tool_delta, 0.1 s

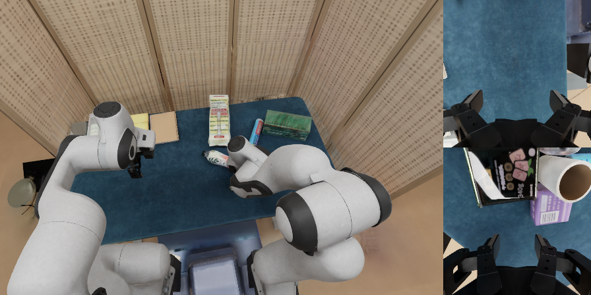R 175 1017 458, 35 93 3, 34 -16 93, 46. L -291 812 415, 0 100 2, 5 2 -100, 85. Camera 1133, 1 85 52, 100 -1 0

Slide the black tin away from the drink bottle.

R498495502500500499501
